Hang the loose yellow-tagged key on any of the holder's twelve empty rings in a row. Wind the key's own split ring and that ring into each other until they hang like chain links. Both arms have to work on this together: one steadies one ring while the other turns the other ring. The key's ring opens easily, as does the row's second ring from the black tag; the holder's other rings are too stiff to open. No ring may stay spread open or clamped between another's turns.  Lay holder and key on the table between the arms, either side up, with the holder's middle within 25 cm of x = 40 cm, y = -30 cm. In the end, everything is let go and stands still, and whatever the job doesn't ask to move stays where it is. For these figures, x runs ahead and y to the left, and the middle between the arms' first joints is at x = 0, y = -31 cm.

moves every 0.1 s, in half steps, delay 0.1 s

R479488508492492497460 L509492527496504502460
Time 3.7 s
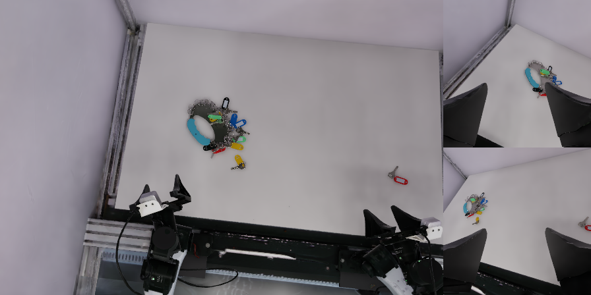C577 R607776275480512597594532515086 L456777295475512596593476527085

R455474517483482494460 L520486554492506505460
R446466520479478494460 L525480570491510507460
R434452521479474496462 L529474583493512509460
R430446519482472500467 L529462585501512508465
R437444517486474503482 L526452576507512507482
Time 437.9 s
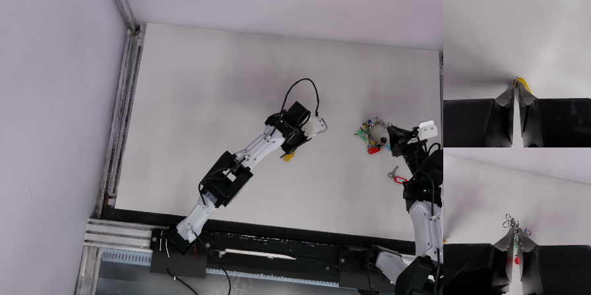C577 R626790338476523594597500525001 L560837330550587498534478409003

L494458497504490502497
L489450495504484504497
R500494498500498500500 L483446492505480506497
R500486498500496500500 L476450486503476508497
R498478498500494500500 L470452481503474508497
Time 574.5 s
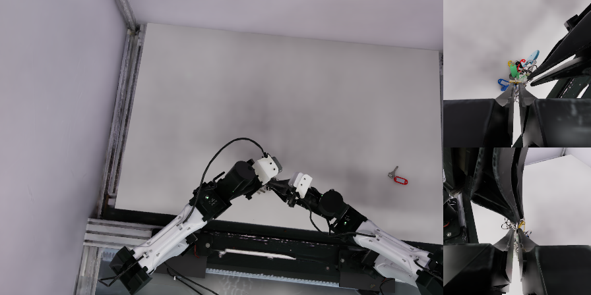C577 R531790295413513547547500588001 L529792298568562539551497414003

R500506500
R500506500 L502498498
R500506500 L504498500
R500506500 L504498500
R500506500 L504498500
R500506498 L504498500
R500504498 L504498500
R500506498 L504498500
R500504498 L502498500
R500504498 L502496500
L502496500
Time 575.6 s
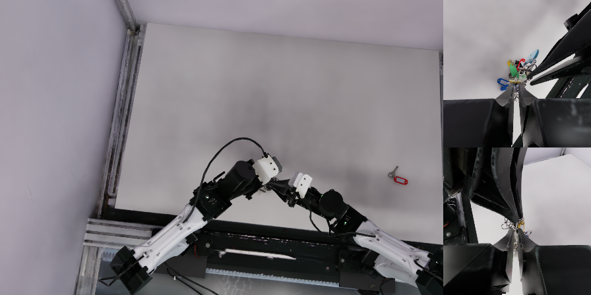C577 R531790295413513547548500588001 L529792298569562538551497414003

L504496498
L502498500
L502496500
hold
L500496500
L498496502
L496496502502502498497
L496496500502506500497
L494496501502508500497
L492496499504512500497
L490496499504514500497
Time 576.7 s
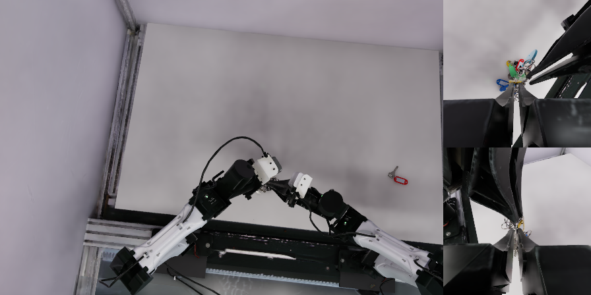C577 R531790295413513547548500588001 L529792298570561536548496412003

L488496497504516502497
L485498495506516503497
L483498496506516503497
L483500494507514505497
L483500492507514505497
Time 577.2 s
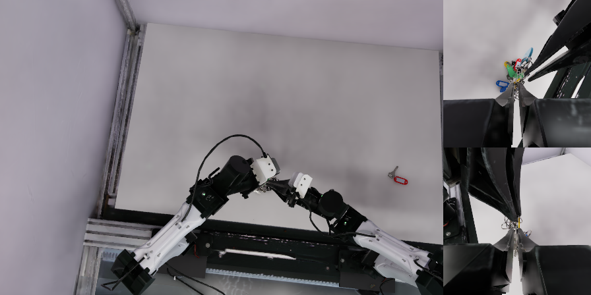C577 R531790295413513547548500588001 L528791297575560529539495408003

L483502492507514505497
L483502492507514505497
L485504491504514504497
L487504491504512504497
L489504491502510504497
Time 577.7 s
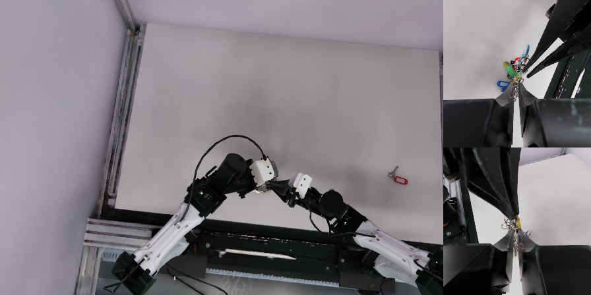C577 R531790295412513547547500588001 L527791296577559524531498405003

L489504491503510506497
L489506491501506506497
L491506491500504504497
R502500504 L491508493
R502500504 L491508493
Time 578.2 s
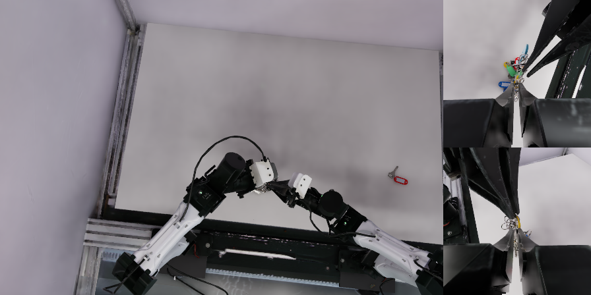C577 R531790295412513546546500589001 L527791296577559522528500404003

R502500504 L491508493
R502500504 L491506493
L493506493
R502500504 L495506494
R502500504 L497508494
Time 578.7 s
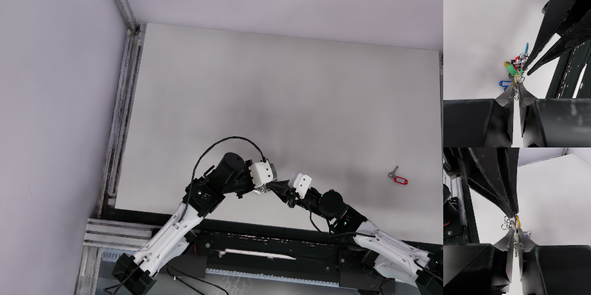C577 R531790295412513546546500589001 L526790296577559522527501404003

R502500504 L498508496
R502500504 L500508496
R502500504 L500508496
R502500504 L500508496
R502500504 L498508498
R502500504 L498506500
L498506500
R502500504 L500506498
L500506498
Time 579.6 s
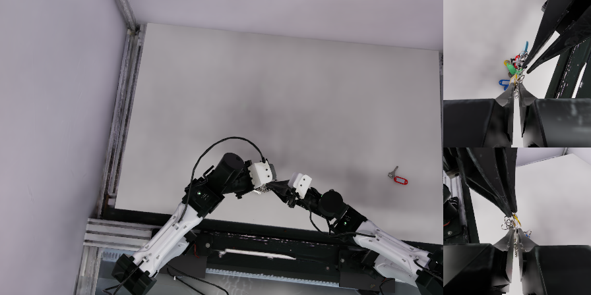C577 R531790295412513546546500589001 L525791295577560522528500404003

L500504500
R496500496 L503500506
R493498491498494500500 L503496510
R493498489498492500500 L503494510
R493496489498492502500 L503494510
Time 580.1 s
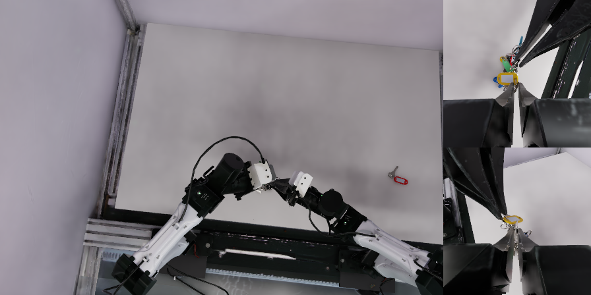C577 R532791297414514550550499587001 L525792294576561520527497404003

R493496491498494500500 L503494510
R493496491 L503494510
R495496492 L501496510
R495496492 L501496508
R495498494 L501498506
R498498496
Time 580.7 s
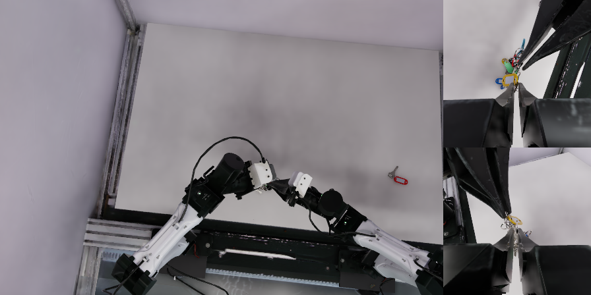C577 R532791296413514548548500588001 L526791295577560522528499404003

R498498498
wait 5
L502502500
L504502502
L506504501
L506504503
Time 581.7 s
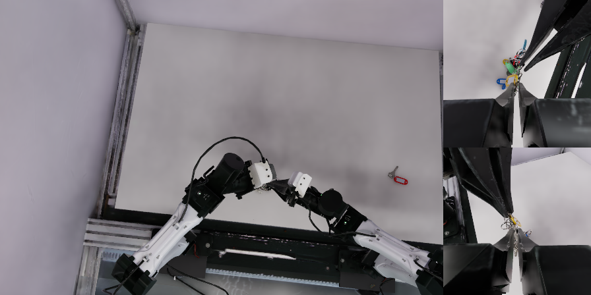C577 R532791296413515547548500588001 L526791295577560522528500404003

L506504503
L502504504
L502504502
hold
hold
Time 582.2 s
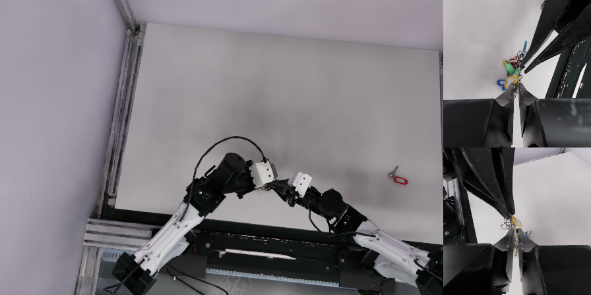C577 R532791296413515547548500588001 L526791295577560522528500404003

hold
hold
hold
hold
hold
hold
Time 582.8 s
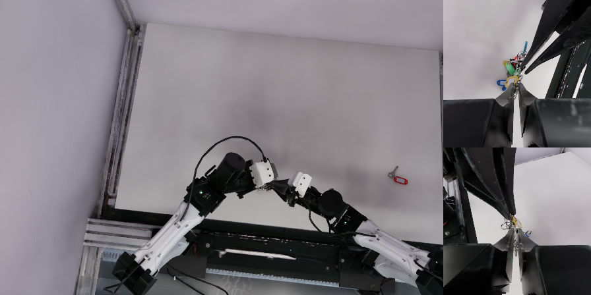C577 R532791296413515547548500588001 L527792296577560522528500404003

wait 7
L500500498
L500500498498500500497
L502500498
L500500498
hold
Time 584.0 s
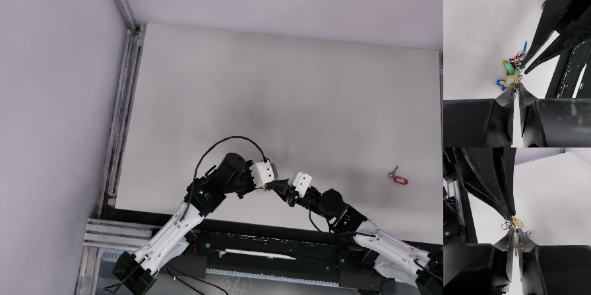C577 R532791296413515547548500588001 L527792295577561522528499404003

hold
hold
hold
hold
hold
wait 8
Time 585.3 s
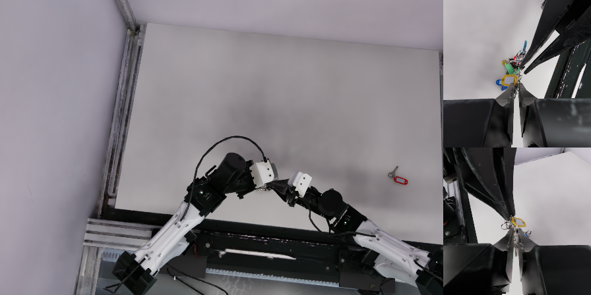C577 R532791296413515547548500588001 L527792295576561522528499404003

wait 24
L502496500
L502496500
L502496500
L502494500
L502496500
L502496500
hold
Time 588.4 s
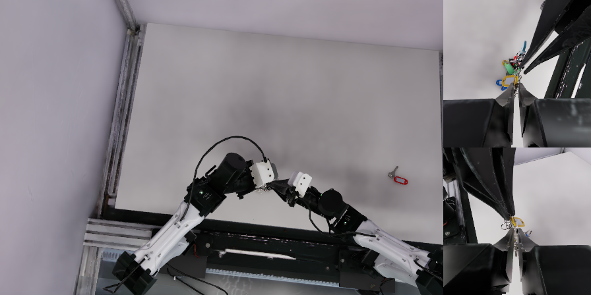C577 R532790296413514547548500588001 L527792295577560522528499404003

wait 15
L500500502
L500500502502502502497
hold
hold
hold
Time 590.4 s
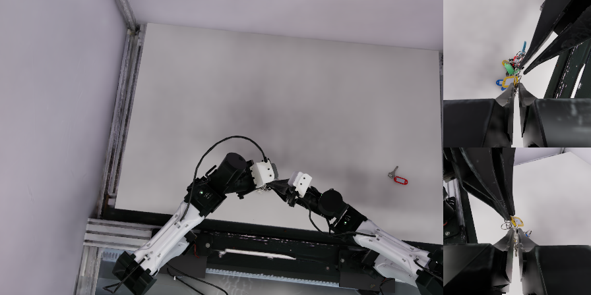C577 R532790296413514547548500588001 L527791295577561522528499404003

hold
hold
hold
hold
hold
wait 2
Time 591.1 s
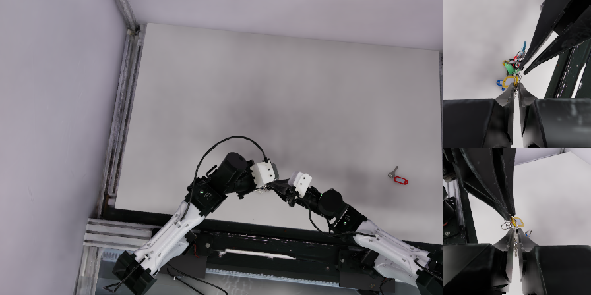C577 R532790296413514547548500588001 L527792295576561521527499404003

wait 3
L498500500
L498500502502500500497
hold
L498500502504502500497
hold
hold
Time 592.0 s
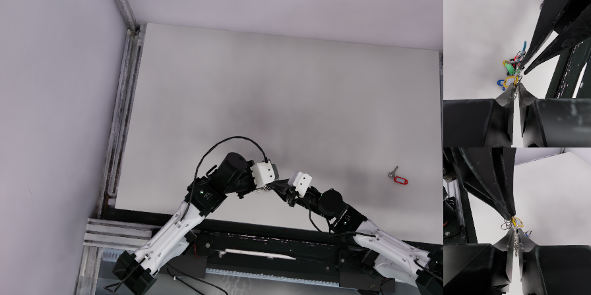C577 R532790296413514547548500588001 L527792295576561521526501404003

hold
hold
hold
hold
hold
hold
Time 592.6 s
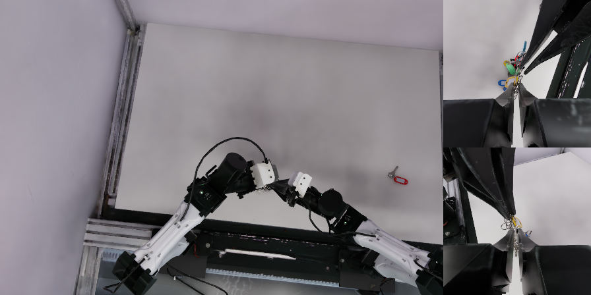C577 R532790296413514547548500588001 L527791295577561522526502403003

L502504500
L502504500
L502504500
L500506498
L500506498
L500504498
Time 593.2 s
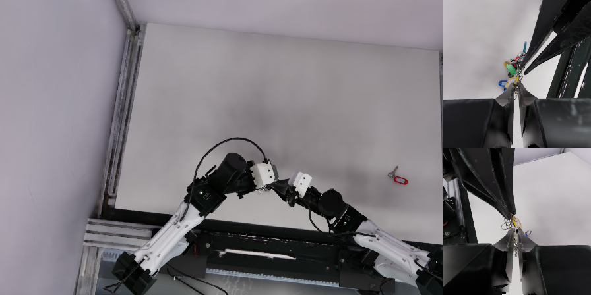C577 R532790296413514547548500588001 L527791296577560522526502403003

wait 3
R500500498
hold
R500500498
R498500496 L500502500500502502497
R498500496
R498500496
R498500496
R498500496
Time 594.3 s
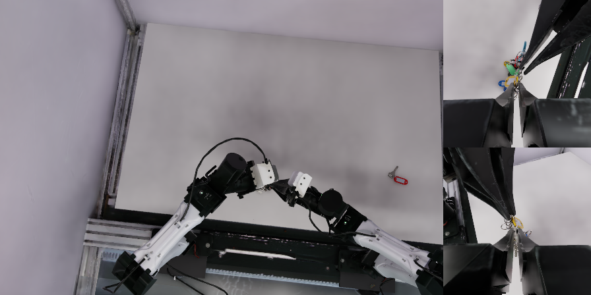C577 R532790296413514548548500588001 L527791295577560522525502403003

R498500496
hold
hold
hold
hold
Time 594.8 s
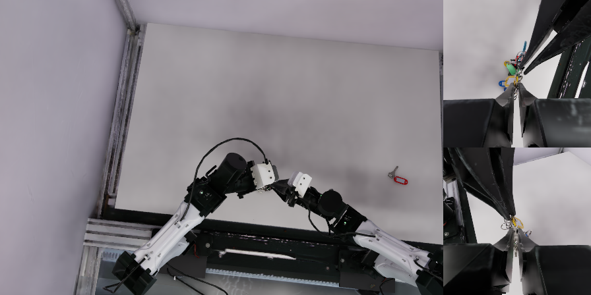C577 R532791296414515548549500587001 L527792296577561521525502403003

hold
hold
hold
L498500500502500502497
hold
L498500502504502502497
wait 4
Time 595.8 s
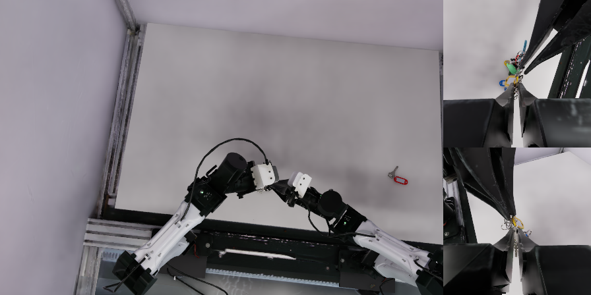C577 R532791296414515548549500587001 L527792296576561521524504403003

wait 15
R500498498500498502500
R500500496
R498498496
hold
hold
hold
hold
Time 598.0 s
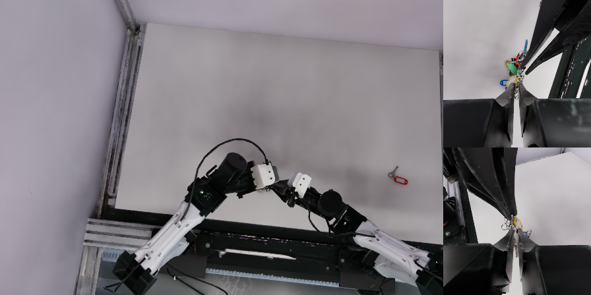C577 R531790295413514547548500588001 L526792296576561521524504403003

hold
hold
R504502504
R505506506
R506510503
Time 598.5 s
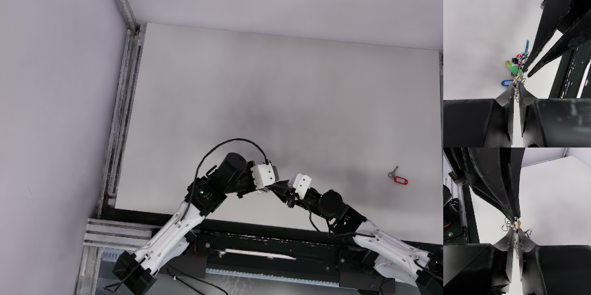C577 R530789295412512546546500589001 L526792296576561521524504403003

R506510503
R506510503
R504510504
R504510502
R504510502
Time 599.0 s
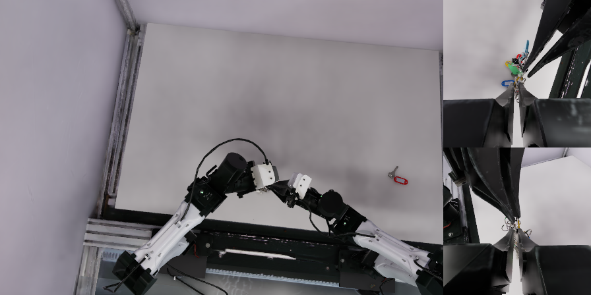C577 R531789295412512546546500589001 L527792296576561521524504403003

R504508502
R502506502
R502504502
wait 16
L500500498500496500497
L498500498498492500497
